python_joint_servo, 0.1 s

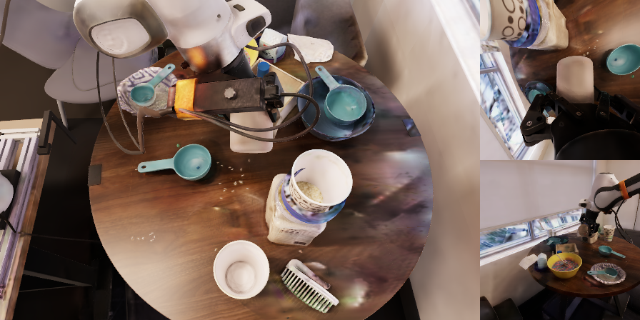R joints 33 17 -35 -99 6 134 -78, 720 -1 138, 36 -8 -93, -90 22 -36, 79. Camera 669 -330 619, 4 45 -89, 100 -6 1
arm.servo_j([0.579, 0.294, -0.619, -1.730, 0.105, 2.342, -1.364])
arm.gripper.move(0.079)

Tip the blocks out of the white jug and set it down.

arm.servo_j([0.514, 0.110, -0.596, -1.953, 0.328, 2.443, -1.501])
arm.gripper.move(0.039)
